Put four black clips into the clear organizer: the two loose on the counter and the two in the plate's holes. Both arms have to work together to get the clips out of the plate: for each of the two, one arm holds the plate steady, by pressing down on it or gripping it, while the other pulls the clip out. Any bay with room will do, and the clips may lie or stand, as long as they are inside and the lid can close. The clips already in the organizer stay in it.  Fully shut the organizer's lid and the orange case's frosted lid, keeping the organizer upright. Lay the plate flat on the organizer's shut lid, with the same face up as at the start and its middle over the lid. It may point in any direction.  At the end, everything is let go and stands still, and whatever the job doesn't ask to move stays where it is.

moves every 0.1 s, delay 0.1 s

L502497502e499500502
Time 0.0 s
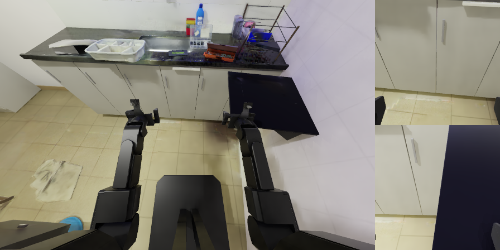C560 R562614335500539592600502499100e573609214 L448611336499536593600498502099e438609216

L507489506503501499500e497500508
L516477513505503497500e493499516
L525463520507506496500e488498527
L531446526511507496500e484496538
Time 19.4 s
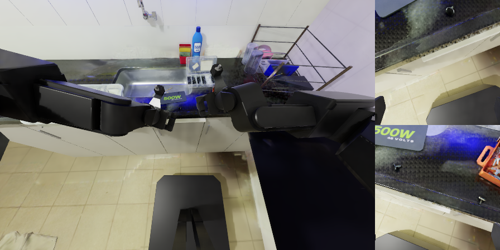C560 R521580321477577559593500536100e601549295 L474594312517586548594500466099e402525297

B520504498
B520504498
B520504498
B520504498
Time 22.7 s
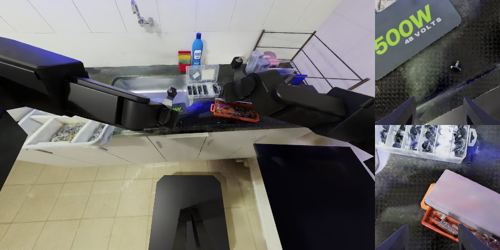C561 R547587332484582556596500527042e623551281 L488604312518589542592500460043e417530301

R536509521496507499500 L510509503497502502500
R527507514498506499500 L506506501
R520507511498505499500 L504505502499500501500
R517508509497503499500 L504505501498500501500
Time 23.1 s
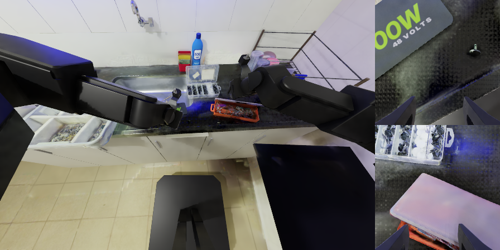C561 R556589338488583554598500522042e627549278 L491606313518590539591500458043e420530303

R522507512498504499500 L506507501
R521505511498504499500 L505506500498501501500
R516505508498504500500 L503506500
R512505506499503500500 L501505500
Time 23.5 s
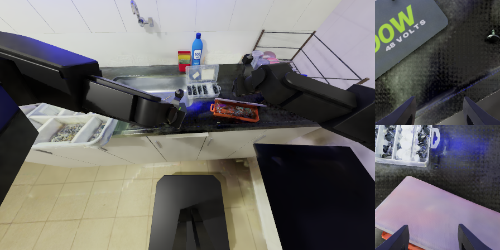C561 R561590342490585552598500520042e628548276 L493608313517591537590500457043e422531304

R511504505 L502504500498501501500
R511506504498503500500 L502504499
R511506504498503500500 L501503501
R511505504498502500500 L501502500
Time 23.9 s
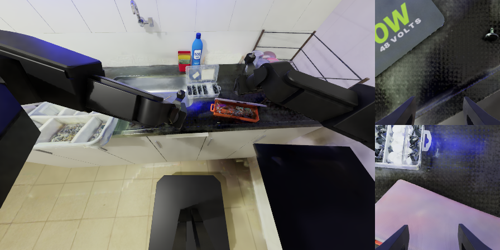C561 R564590344491585552598500518042e629548276 L494609313517592535590500456043e424531305

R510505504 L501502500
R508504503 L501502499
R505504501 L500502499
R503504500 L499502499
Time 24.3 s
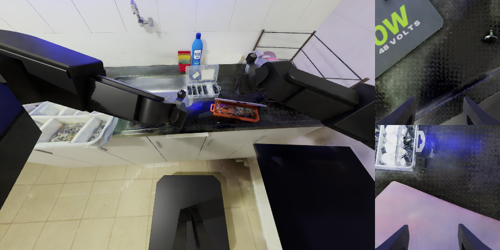C561 R566591345491585552599500517042e629548275 L495609314517592536590500456043e424531305

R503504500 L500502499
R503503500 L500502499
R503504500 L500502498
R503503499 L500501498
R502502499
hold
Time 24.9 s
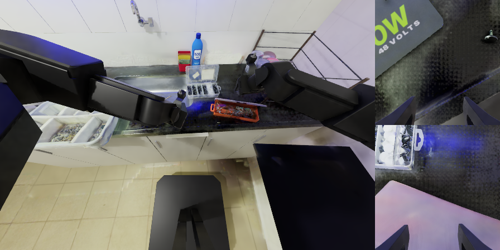C561 R566592345491586551599500516042e629548275 L495609314517592535590500456043e425531305

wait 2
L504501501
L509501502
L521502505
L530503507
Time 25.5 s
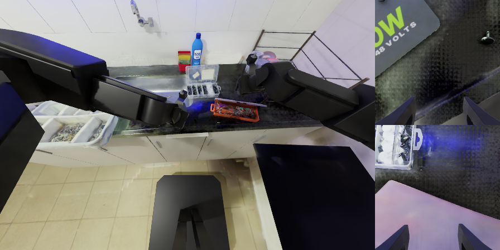C561 R567592345492586551599500516042e630548275 L497609314516592535590501456043e427531306

L537504509
L538505510
L523504508
L516510507
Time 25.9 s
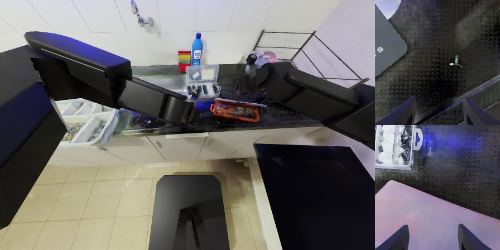C561 R567592345492586551599500516042e630548275 L510611317517592535589501455043e439533309

L515516508
L513521510
L509522508
L501519509
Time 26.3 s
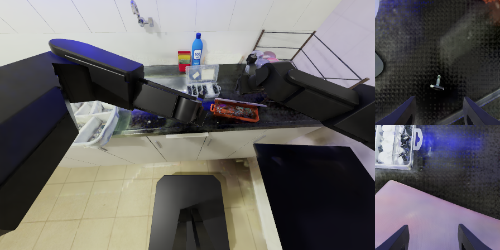C561 R567592345492586551599500516042e630548275 L516615320518592534590500455043e445536310

L499517506
L501511503
L502507502
R499504499 L501505501
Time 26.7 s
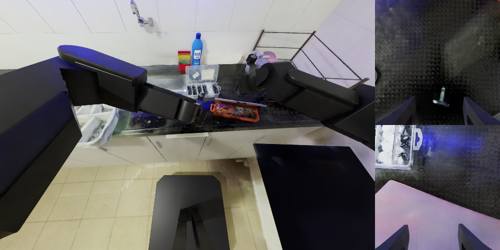C561 R567592345492586551599500516042e630548275 L516620322516592534590500457043e446539310

R499507498 L501504500
R498517493 L500503499499500500492
R498524489 L500503499499500500492
R496527483 L500503500500500500485
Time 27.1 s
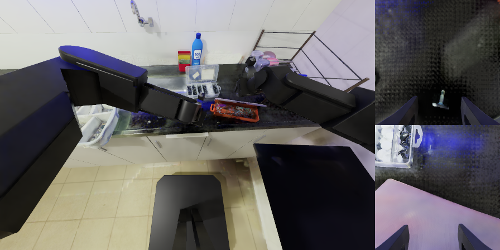C561 R566595344491585551599501516042e630550274 L516620322517592534590500457037e446539310

R495525480 L500503500500500500485
R494524480 L500503500500500500485
R493524479 L500503499499500500487
R494524482 L500503499499500500489
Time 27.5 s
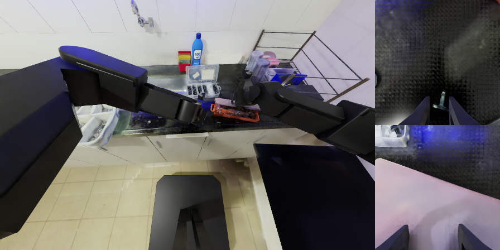C561 R566605338492586551599501514042e630555271 L516620322517592535590500457015e446539310

R494522486 L500503499499500500492
R495518491 L499499498499500500495
R496515493 L499496498500500500495
R495511495 L499484501500499500490
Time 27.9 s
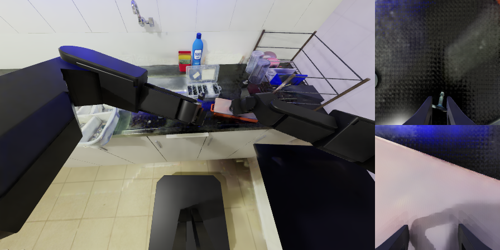C561 R566612335492585552599501515042e630558269 L516620322517592535590500456013e446539310

R496513493 L500474505500498500490
R496512493 L504467517502496499490
R497512493497500499500 L508462531504495498490
R497512493497500499500 L509467530504495498490
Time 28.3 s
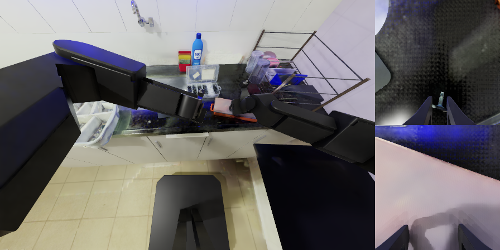C561 R565612335491584553599501515042e630559268 L515615324514593534592501460013e446536310

R497512493497499499500 L507474536505493499490
R497512493497499499500 L506479538504491499490
R497512493497499499500 L506479542504490499490
R497510494497499499500 L506480544504490498490
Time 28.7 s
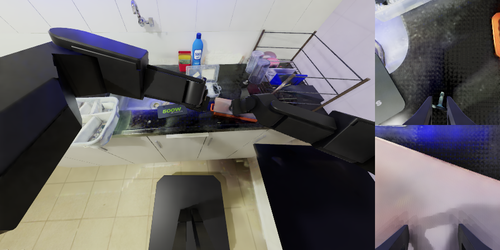C561 R566612335491584553599501515042e630559268 L518609335511592538595502468013e449532311

R497508495497499499500 L506482546505490498490
R496505496 L505484546505489499490
R496505497 L503485531504493499490
R494499499 L504484532504493499490e509496501
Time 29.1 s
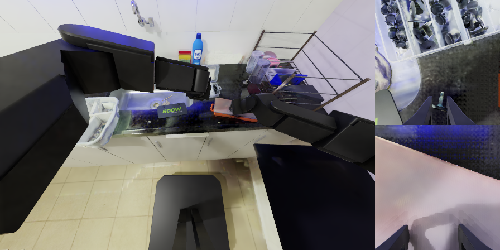C561 R566612335492585552599501515042e630558269 L520607349507590543598502480013e455530312

R492493501 L504484537504492499490
R490488503 L506485544504490498490
R488488504 L502489529503493499490
R480485493 L502492530503492499490
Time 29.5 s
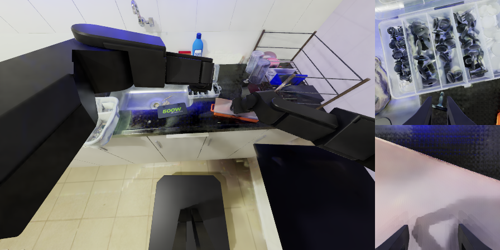C561 R567610335494587550599500513042e629557270 L521604361503589546599502489013e461530312

R471484480 L506495534503492498490
R459486471500494502500 L508499529503493499490
R456491468499493502500 L505506515502496500490
R463497469498493502500 L503511506
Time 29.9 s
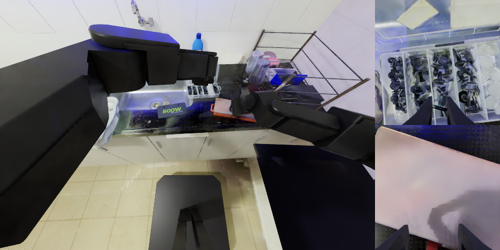C561 R562607328496587548599498511042e628557272 L524604371501587549600501497013e468531312

R467500474497493502500 L503508503
R474501480497494501500 L503501503
R475502484498494501500 L502499503
R478500487499495501500 L502499501
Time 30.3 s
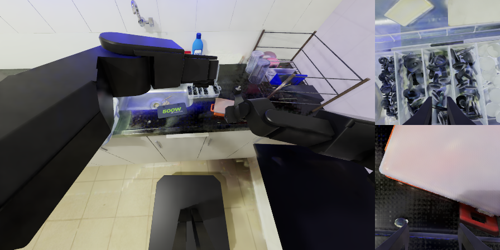C561 R555609319495590543599499515042e624559275 L525607372500588548600501498013e471533311

R480499488499496501500 L502500501
R482498491499496501500 L502499501
R483496494500495502500 L502498501
R485497495500496502500 L502497501
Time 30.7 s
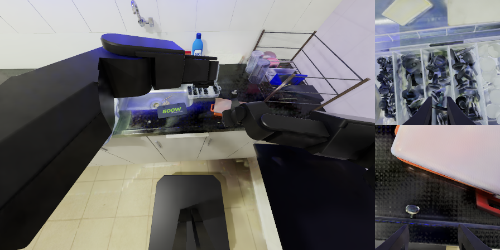C561 R552611315495592540599499516042e622560277 L525608372500588548600501498013e471534311

R485498493500496501500 L502497501
R483499491499496501500 L501497501
R482498492499496501500 L501497501
R484496496501496502500 L501498501
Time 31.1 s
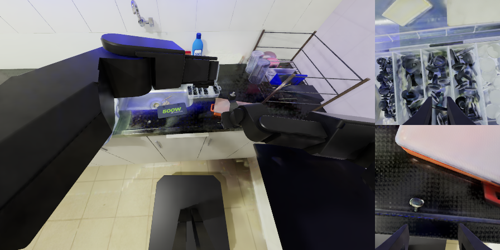C561 R551612313495593537599499517042e621560278 L525608372500587549600501498013e471534311

R487495498502496502500
R489495498501497502500
R489495498501497502500
R489496498501497502500
R490496498501497502500
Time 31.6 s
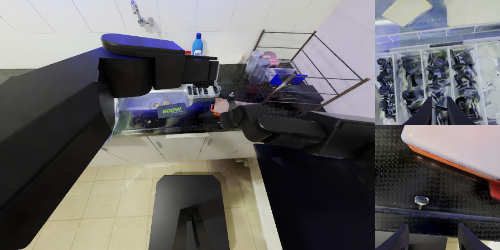C561 R550612312494593537598499518042e620561279 L525608372500587549600501498013e471534311

R491497498
R494498499
R497498501
hold
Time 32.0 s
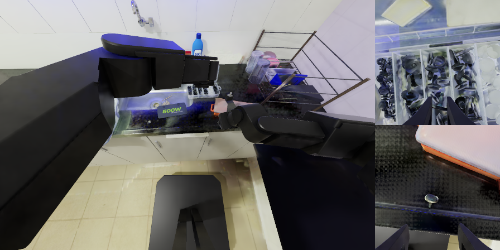C561 R548611312492593537598500520042e619561279 L525608372500587549600501498013e471534311

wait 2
R499502502501501500500 L500501500
R498505504501503500500 L500502500
R497513506500506499500 L500507499500499499490
R497520509500509499500 L500511499
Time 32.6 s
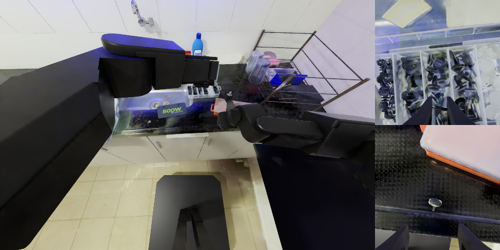C561 R546610313492592539598501518042e618562280 L525608372500587550600501498013e471534311

R500526510499509499500 L499517497
R502527509498508498500 L500517496
R505522509498506498500 L500512497
R505517508499504499500e497514492 L500509498
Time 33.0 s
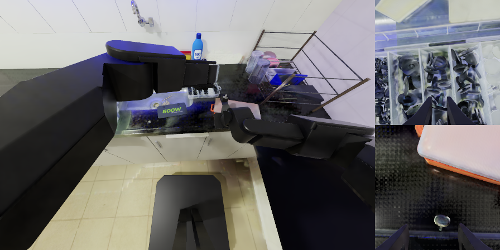C561 R544617316495591540599501510042e614568280 L525612372501587550600500498013e472536311

R506513504499503499500e500512490 L499506498
R506513501498503499500 L499506498
R503508502 L499506497499499500514
R504507501 L499505497499499500508
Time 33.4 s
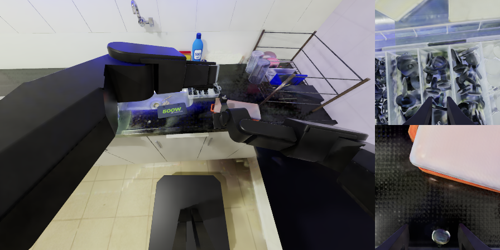C561 R545620318496591541600501508042e613571278 L525612372501587550600500498013e472537311

R504507500 L500505497499500500506
R504507500 L500505497
R504507500 L500504497
R504506500 L500502498
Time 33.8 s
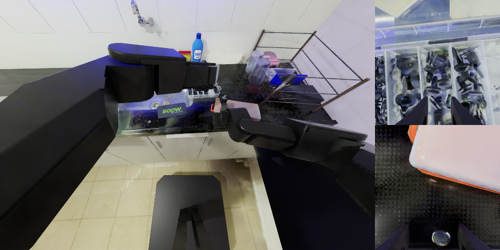C561 R545620318496591541600501508042e613571278 L525613372500587550600500499020e472537311

R504506500498501498492
R504506500498501498492
R504505501499501499485
R503505500499500499485
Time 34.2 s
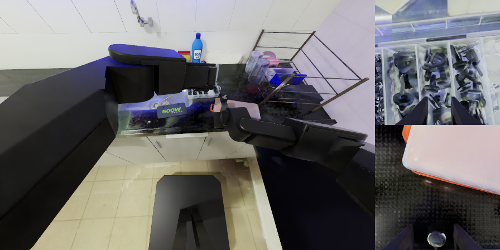C561 R545620319496591541600501507032e613571278 L525614372500587549600500499020e472538310

R502505498499500499485
R502505497499500499487
R501505497499500499489
R501505496498500499491
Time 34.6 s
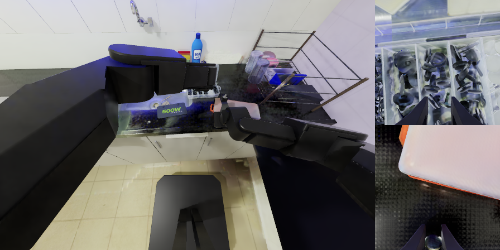C561 R545620319497591541600501507013e613571278 L525614372500587549600500499020e472538310

R501505496498500499495
R501505497499500499495
R501505497499500499495 L500496501
R501505497 L499493501
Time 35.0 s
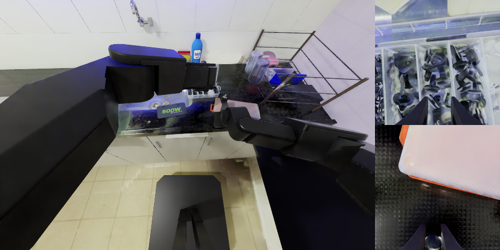C561 R545620319497591541600501507013e613571278 L525613372500587549600500499020e472538311

R501505497 L497483500
R501505497 L495476497500501499500
R501505497e500506495 L486475491500505497500
R501505497e500506495 L472481486500506496500
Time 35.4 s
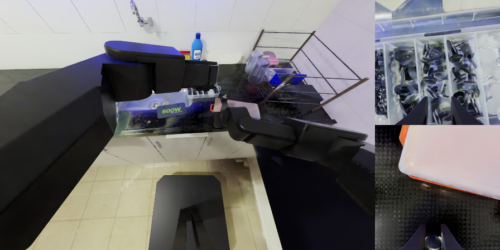C561 R545620319497591541600500507013e613571278 L525610369502587549600500497020e469536311

R501505496 L475492488499504497500
R501502497 L480496483499504497500
R501500496 L483497478499506496500
R501498496 L474500472497508495500
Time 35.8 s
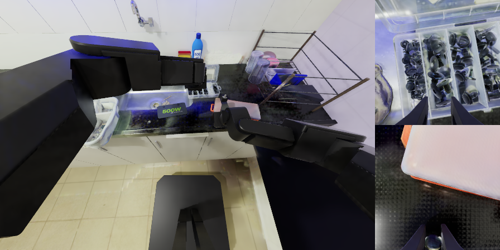C561 R545620319497591541600500507013e613572277 L516607364508587548600496491020e454534311

R501499496 L476501484498504497500
R500492498 L479502482498504497500
R499486500 L482503476498507495500
R498480503 L471505470497508495500
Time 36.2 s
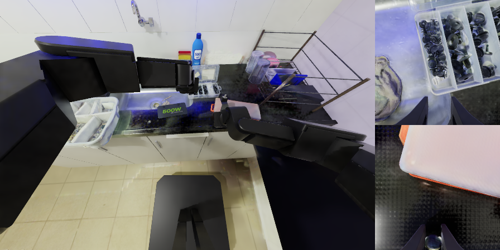C561 R546620319498592539600499506013e612571278 L508606358516587546598490484020e440534309

R497484502 L474506482497503498500
R495478511504498502490 L479504481498504498500
R494474519504498502490 L481504475498507496500
R493468527504499502490 L468506470497506496500
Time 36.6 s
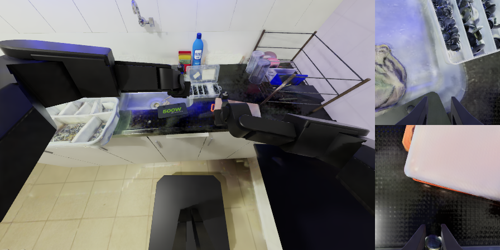C561 R546616320499592538600498507013e612568281 L501607350525587542596484477020e427534305

R494475520504500502490 L472508482
R494481524504500501490 L478508481498504499500
R494484530503500501490e493484515 L480507476499507497500
R495480538504502501490e492481517 L468510472497506497500
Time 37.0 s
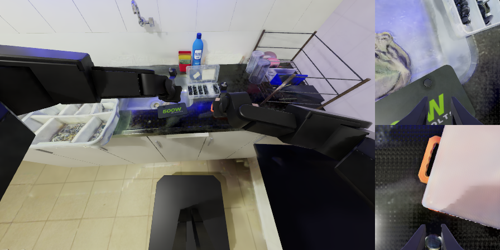C561 R543611327497592540600500509013e611564285 L493607344532586539593479470020e415533299

R498478544506501500490 L464513473497505498500
R495487541504500501490 L468512474497505497500
R496490539503502501490 L472511474497505497500
R497488541504502501490 L476510480498503499500
